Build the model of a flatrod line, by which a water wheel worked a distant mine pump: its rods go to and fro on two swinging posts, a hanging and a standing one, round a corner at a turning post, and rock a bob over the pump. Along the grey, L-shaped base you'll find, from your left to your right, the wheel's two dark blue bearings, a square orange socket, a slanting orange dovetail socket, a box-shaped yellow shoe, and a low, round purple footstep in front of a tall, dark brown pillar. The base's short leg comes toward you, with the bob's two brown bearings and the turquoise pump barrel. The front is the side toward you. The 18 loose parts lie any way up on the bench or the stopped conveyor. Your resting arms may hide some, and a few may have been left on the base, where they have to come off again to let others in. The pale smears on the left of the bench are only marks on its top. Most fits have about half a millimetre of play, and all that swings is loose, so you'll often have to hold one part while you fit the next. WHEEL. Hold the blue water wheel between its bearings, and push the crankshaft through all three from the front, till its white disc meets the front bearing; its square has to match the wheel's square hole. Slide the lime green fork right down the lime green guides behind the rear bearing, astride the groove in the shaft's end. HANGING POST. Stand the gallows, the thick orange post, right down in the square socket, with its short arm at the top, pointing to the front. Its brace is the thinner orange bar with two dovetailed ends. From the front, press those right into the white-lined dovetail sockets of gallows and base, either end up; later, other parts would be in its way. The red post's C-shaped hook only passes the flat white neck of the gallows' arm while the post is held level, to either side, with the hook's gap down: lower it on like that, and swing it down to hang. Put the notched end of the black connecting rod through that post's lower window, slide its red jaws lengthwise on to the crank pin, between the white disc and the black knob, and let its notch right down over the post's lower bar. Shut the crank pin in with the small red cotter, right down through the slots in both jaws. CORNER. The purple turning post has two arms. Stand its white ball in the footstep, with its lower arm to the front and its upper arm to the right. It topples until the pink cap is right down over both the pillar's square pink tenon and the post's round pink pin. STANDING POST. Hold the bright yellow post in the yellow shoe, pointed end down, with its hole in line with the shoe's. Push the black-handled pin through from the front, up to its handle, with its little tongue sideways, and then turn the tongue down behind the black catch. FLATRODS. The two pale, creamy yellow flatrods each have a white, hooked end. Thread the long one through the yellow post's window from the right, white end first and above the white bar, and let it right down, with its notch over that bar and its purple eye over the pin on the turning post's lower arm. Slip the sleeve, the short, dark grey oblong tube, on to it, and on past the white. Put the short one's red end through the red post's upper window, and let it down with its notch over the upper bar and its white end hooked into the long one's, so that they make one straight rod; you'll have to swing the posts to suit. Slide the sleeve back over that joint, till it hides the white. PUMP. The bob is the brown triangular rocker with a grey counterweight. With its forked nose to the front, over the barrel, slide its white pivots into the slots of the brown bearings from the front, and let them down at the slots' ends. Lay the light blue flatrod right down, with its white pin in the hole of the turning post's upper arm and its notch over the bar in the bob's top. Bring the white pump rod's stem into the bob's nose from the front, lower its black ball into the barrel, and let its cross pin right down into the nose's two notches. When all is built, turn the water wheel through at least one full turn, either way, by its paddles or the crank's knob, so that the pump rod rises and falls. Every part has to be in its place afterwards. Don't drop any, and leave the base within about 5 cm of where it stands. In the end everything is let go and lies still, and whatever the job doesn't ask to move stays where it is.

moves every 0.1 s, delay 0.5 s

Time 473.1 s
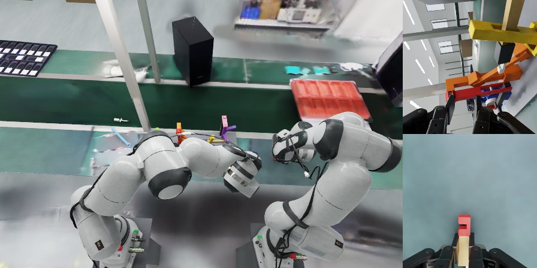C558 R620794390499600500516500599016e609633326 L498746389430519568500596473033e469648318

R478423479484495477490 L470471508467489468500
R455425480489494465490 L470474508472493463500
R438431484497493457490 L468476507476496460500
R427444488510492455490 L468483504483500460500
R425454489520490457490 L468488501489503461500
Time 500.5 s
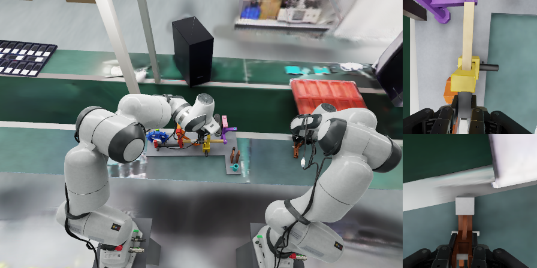C558 R649786412500600500597500476024e617640331 L501766405497600500505501400020e434633333

hold
hold
hold
hold
hold
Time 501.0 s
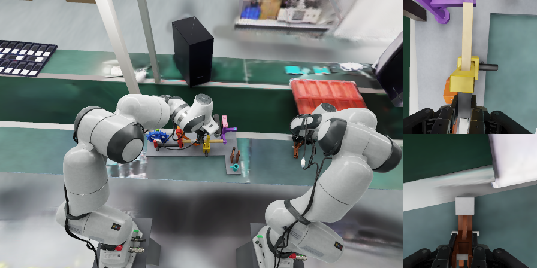C558 R649786412500600500597500476024e617640331 L501766405499600501504501400020e434633332

L503500500
L506500500
L506500500500500501490
L505500500500500503490
L504501501500500505490
L504501500500500507490
L504501500500500509490
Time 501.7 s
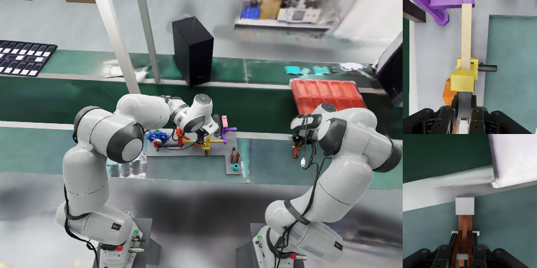C558 R649786412500600500597500476024e617640331 L501766404499600500504500400020e434633332

L504502500500500510490
L503503500500500508490
L502505500500500507490
L500507500500500505490
L499507500500500505490
L498507500500500505490
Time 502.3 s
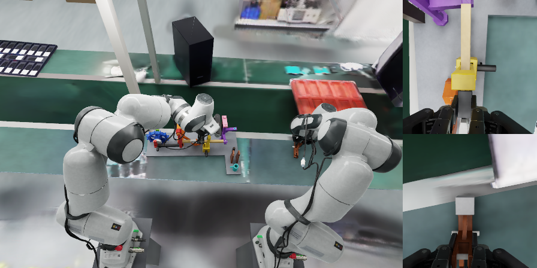C558 R649786412500600501597500476024e617640331 L502765404497600500503500400020e434633332

L497507500500500505490
L496507500500500504490
L495507500500500504490
L495507501500500501490
L495507501500500499490
L495507501500500497490
L496506502500500496490
L497503501500500497490
L498501501
hold
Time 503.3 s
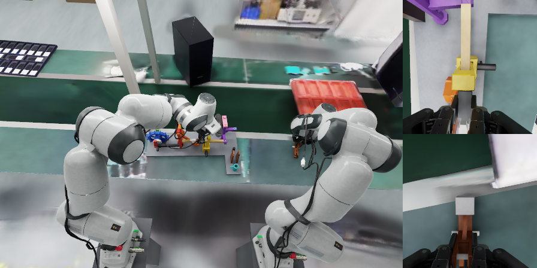C558 R649786412500600501597500476024e617640331 L502764404495600500503500400020e435633332

hold
hold
hold
hold
hold
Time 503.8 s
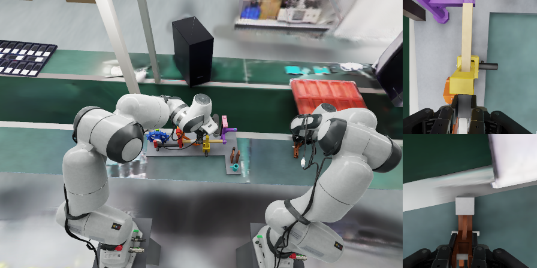C558 R649786412500600501597500476024e617640331 L500766405499600500503500400020e433633332

L498501500
L496501500
L494500500
L493500501
L492500501
L492500501
L491500500
L491500500
L490500500
L490499500
L490499500
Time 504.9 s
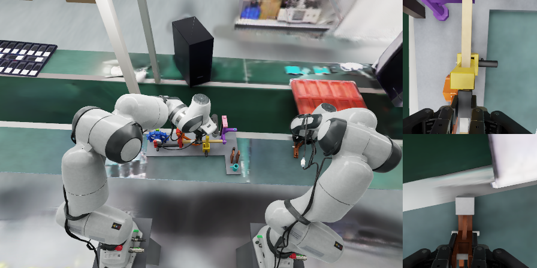C558 R649786412500600500597500476024e617640331 L499766404499600500503500400020e433632332

L490499500
L489500500
L489500500
L490500500
L490500500
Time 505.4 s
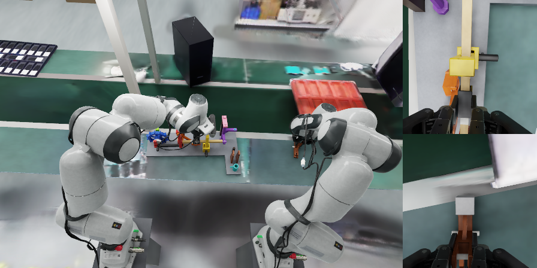C558 R649786412500600500597500476024e617640331 L496766404499600500503500400020e431631331

L491499500500499500490
L491499500
L493499500
L496499501
L498500501
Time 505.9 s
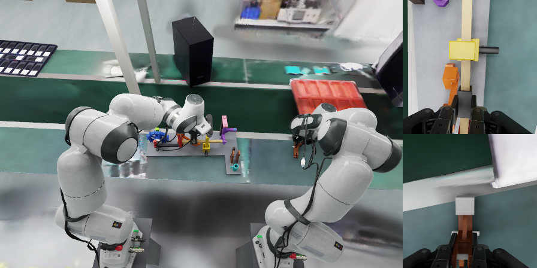C558 R649786412500600500597500476024e617640331 L492766404499600500503500400020e430630330

hold
hold
L501500501
L503500501
L506500501
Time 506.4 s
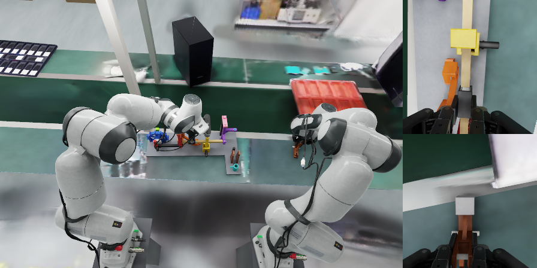C558 R649786412500600500597500476024e617640331 L490766404499600500504500400020e429630330

L508500501
L508500501
L507500501
L506500502
L506500502
L506500502
L506500502
L506500502
L505501502
L504501503
L502502502
L501502502
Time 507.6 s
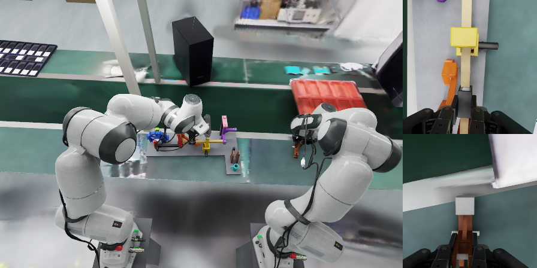C558 R649786412500600500597500476024e617640331 L490766404499600500504500400020e429630330

L499503502
L499503501
L499503501
L499503500
L499502500
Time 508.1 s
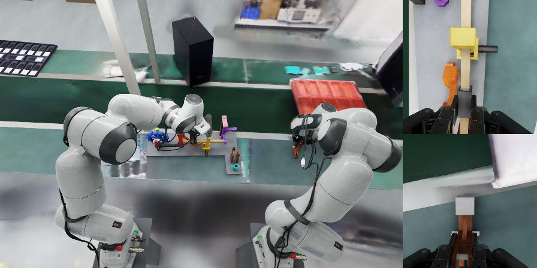C558 R649786412500600500597500476024e617640331 L492765404500600501503501400020e430630329

hold
hold
hold
hold
L501499500
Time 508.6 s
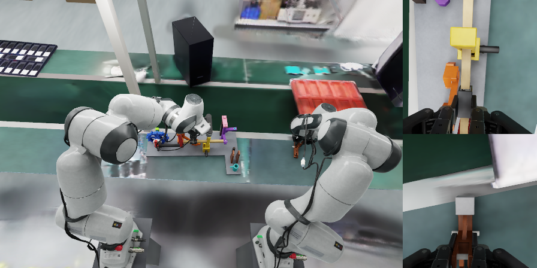C558 R649786412500600500597500476024e617640331 L492766404499600500504500400020e430630330

L503499500
L505499500
L506500500
L505500500
L503501501
L502501501
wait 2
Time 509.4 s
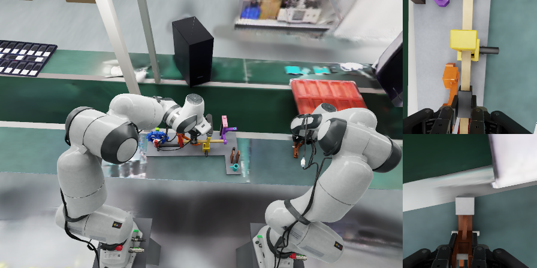C558 R649786412500600500597500476024e617640331 L492766404499600500504500400020e430630330

R500491500 L500500500
R500481500
R488464496500499500490 L499500500500500500518
R475449491500497500490 L499500500500500500518
R453437483500496500490 L499500500500500500518
R435432474500495500490 L499500500500500500512
R421436465499495499490
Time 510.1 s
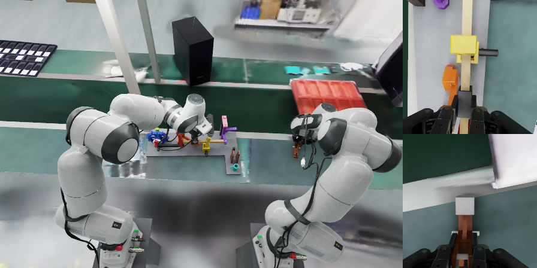C558 R649786412500600501597500476024e616639330 L493766404499600500504500400020e431630330

R415442460499495499490
R411451458500495498490
R412458458500495499490
R413465459501496499490 L499496500
R414469460501496499490 L499493500
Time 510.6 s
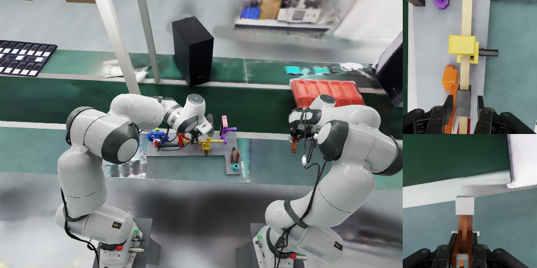C558 R637770413499600501598501482024e610631323 L493766404499600500504500400038e431630330

R414475461501496499490 L499487500
R414479461501496499490 L499482499
R414487462501496499490 L499468498
R415493463501496499490 L499456496
R423504466502496499490 L499442495
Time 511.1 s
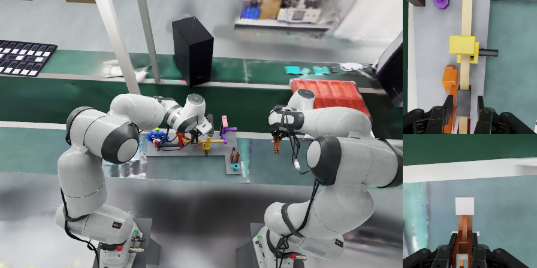C558 R603754403499600499600501491024e593620306 L493766404499600500504500400038e431630330

R431513470502496500490 L498432494
R452517478502498500490 L491431488500503499496
R469518486 L485433483500505498500
R486513494 L466436475500509498500
R495509500 L449439470501512499500
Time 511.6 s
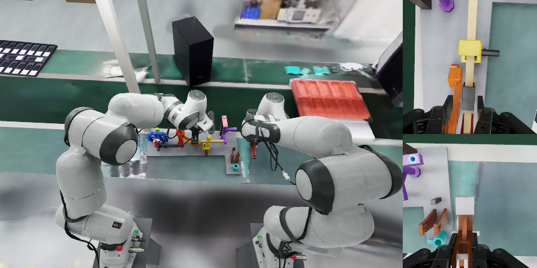C558 R568750391500600499600500500024e582616295 L494759406498600500505500400038e430629328

R499506502 L428450469502514500500
R500504502 L414459470503516500500
R500503502 L405475475503517500500
R500502502 L402487480503517500500
R501502501 L404502486502517500500
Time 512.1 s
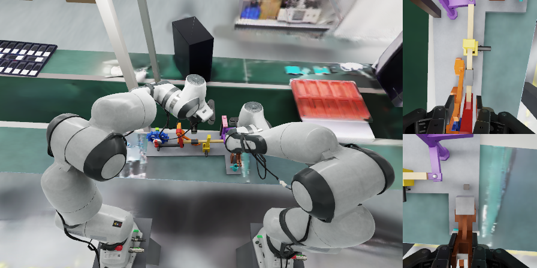C558 R552754383501600498600499504024e579616293 L491736404498600501501501400034e426622314

R501502500 L409512493503518500500
L415522500503518499500
L417528505503518500500
L419534510503517502500
L421538514503517503500
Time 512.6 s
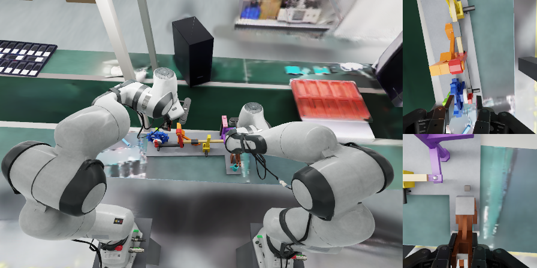C558 R551755384500600499600500503024e579616294 L459723399495600503481502402034e419615293

L426545520503517503500
L430552524502516503500
L434559529501516503500
L437563531500515503500
L442566536500514503500
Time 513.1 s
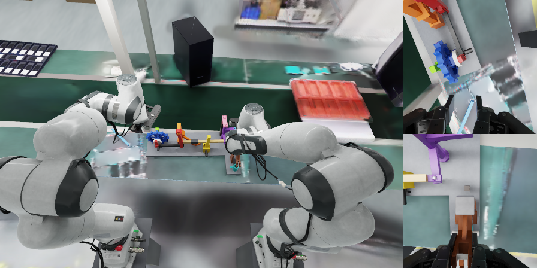C558 R551756384500600500600500502024e579616294 L425732400495600505462503408034e415615289

L445568540500513504500
L453566542500512503500
L460564541500511503500
L471551534501509502500
L479537528501507502500
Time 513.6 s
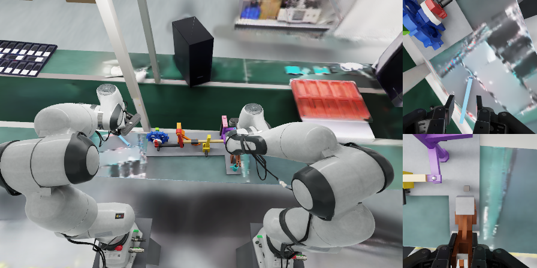C558 R551756384500600500600500503024e579616294 L399750408492599508446503416034e410618305

L487519518502505501500
L492505511502504501500
L494497506502503501500
L494495503502503500500
L495495501502503500500
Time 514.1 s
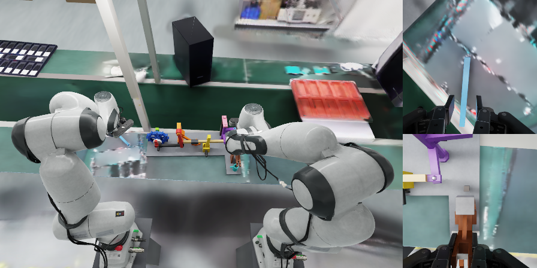C558 R551756384500600500600500503024e579616294 L384772418490599508438500422034e405627329

L495496500501503500500
L496496500
L498497499
L500497499
L502497499
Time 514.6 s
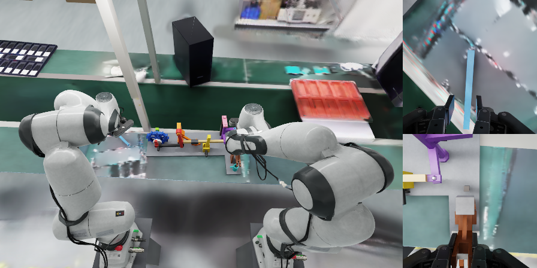C558 R551756384500600500600500503024e579616294 L382778423489599508436499423034e404632335

L503497498
L503498498
L502498497
L502499497
L501500496
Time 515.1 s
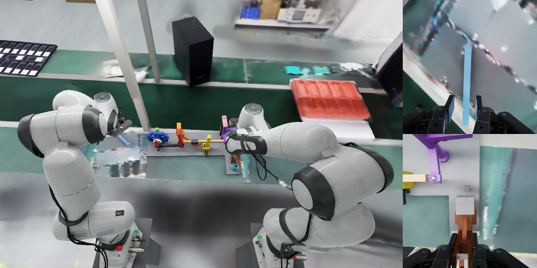C558 R551756384500600500600500503024e579616294 L380777423489599509434500425034e403632335

L501500497
L500500498
hold
hold
hold
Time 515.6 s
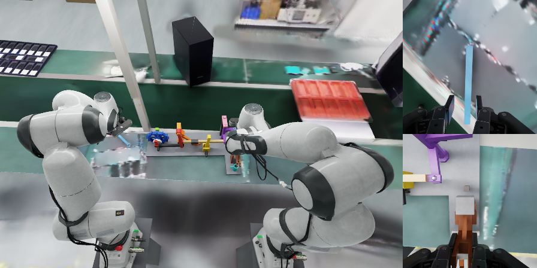C558 R551756384500600500600500503024e579616294 L381777424489599510434500425034e403631335

R500502500 L499509500
R500504500 L498517499
R500506500 L497530501
R499508500 L495542504
R499508500 L494545507
R499508500 L494543509
R499506500 L494532511
R499505500 L494520513
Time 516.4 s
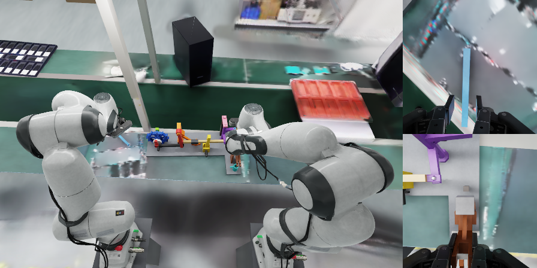C558 R552756384501600500600499503024e579616294 L381778422489599509434500425034e403632335

R500504500 L494512513
R500504500 L494508512
R500504500 L494508511
R500503499 L495508509
R500502499 L496508506
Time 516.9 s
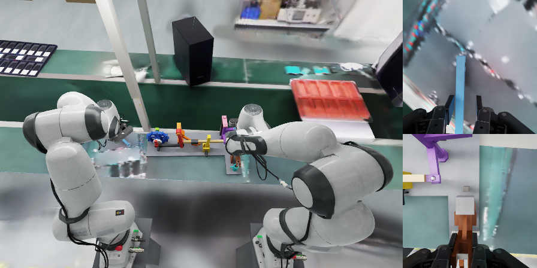C558 R551757384501600500600499503024e579617295 L381788420491599508434500425034e401636340

L498506504
L500503502500500501466
L501500500500500500466
L501497499500500500466
L501497499500500500481
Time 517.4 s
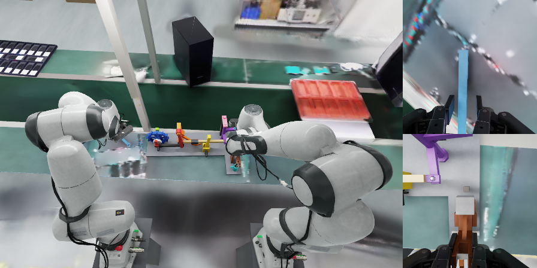C558 R551758384500600500600500503024e580617296 L380790423490599509434500425034e401638342

L501497498500500500487
L501497498500500500487
L501497498500500500487
L501497498
L501497498
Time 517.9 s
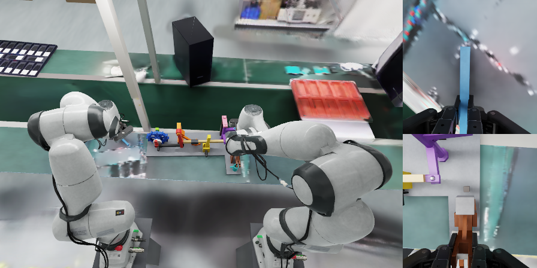C558 R551758384500600500600500502024e580617297 L379792424489599509434500425013e401640344

L501497498
L501497498
L501497498
L501497498
L500498497
L500499497
L500500497
L501500498
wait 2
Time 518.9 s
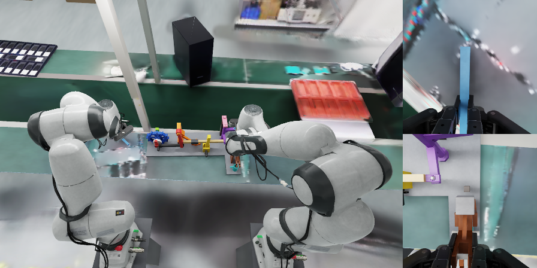C558 R551758384500600500600500503024e580617297 L379791424489599510434500425013e401640344

hold
hold
R501501500500499500490
R501502500
R500503500
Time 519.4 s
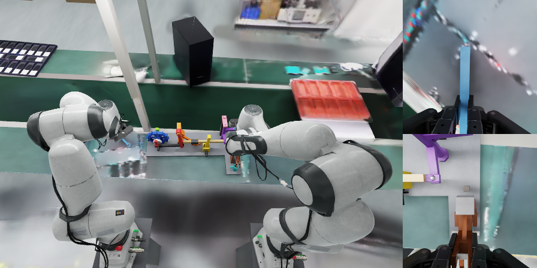C558 R551758384500600500600500503024e580617297 L379791424489599509434500425013e401639343

R500504500
R500505500
R500506501
R500507501
R499507501
R499507501
R499507501
R499507501
R499507501
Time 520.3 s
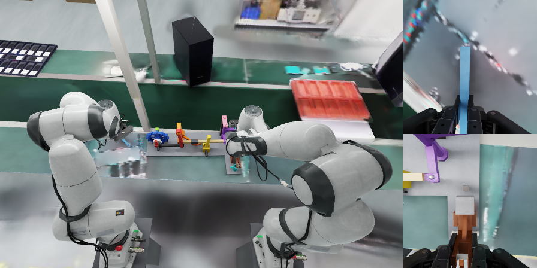C558 R552759384501600501600499503024e580617297 L379791424489599509434500425013e401639343

R499507501
R499507501
R500506500
R500504501
R500500502
R500496503
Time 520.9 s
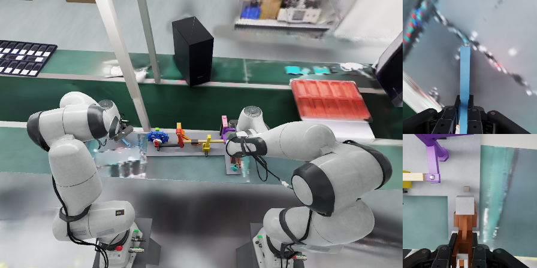C558 R551759384501600501600499504024e580617297 L379791424489599509434500425013e401639343

R500495503
R500495503
R500496502
R500497500
R500498499
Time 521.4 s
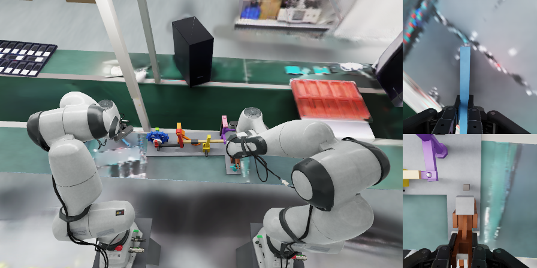C558 R552762383500600500600500504024e580617300 L379791424489599509434500425013e401639343

R500498498
R500498497
R500501497
R500504497
R500507497
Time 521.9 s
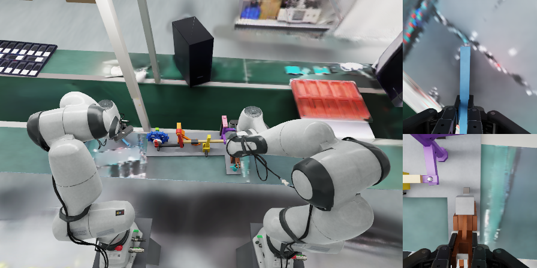C558 R551761384500600500600500503024e580617300 L379791424489599509434500425013e401639343

R500509497
R500509498
R500509498
R500509498
R500508498
R500508498
R500507499
R500505500
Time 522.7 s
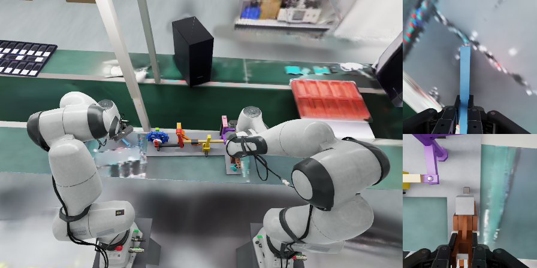C558 R551761384501600500600499504024e580618300 L379791424489599509434500425013e401639343

R500503500
hold
hold
hold
hold
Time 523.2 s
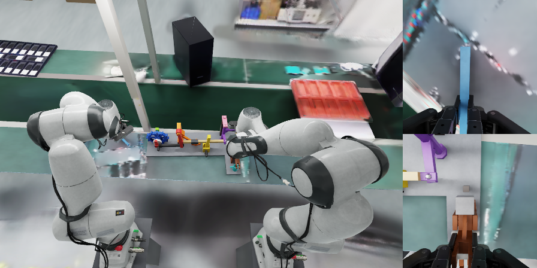C558 R551763384501600499600499504024e581618301 L379791424489599509434500425013e401639343

hold
R500498500
R500498500
R500498500
hold
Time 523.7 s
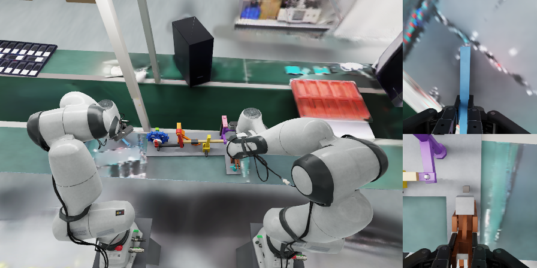C558 R551764384500600500600500503024e581618302 L380791424489599509434500425013e401639343

hold
R500498501
R500498503
R500498504
R500498506
R499498508
R499499509
R499499512
R499499513
R499500513
R499502513
R499502515
R499501518
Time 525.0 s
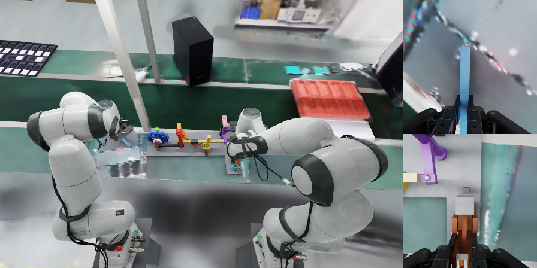C558 R551763385500600501600499504024e581618302 L380791424489599509434500425013e401639343

R499501517
R500501516
R500500513
R499501511
R499502509
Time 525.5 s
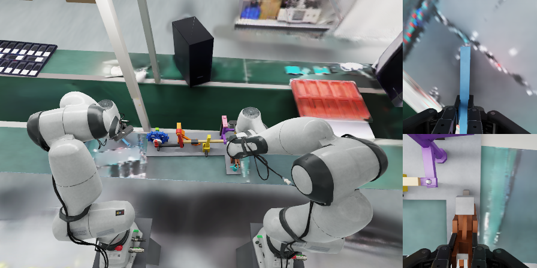C558 R551763386501600501600499504024e581618303 L380791424489599509434500425013e401639343

R499504508
R500505507
R500507505
R500508503
R500510502
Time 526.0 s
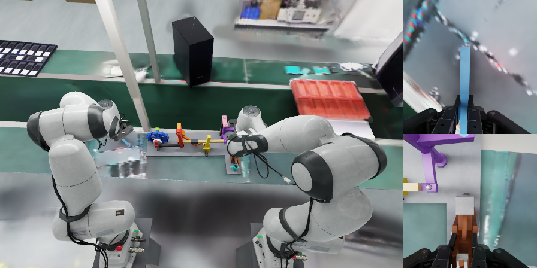C558 R551763388501600502600499504024e582619304 L380791424489599509434500425013e401639343

R500509501
R500508501
R500507501
R500507502
R500506502
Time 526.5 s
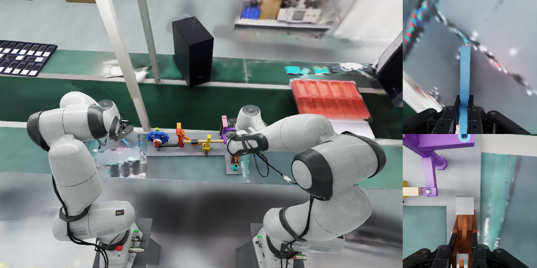C558 R551763389501600502600499504024e582619306 L380791424489599509434500425013e401639343

R500506502
R500505501
R500503501
hold
hold
hold
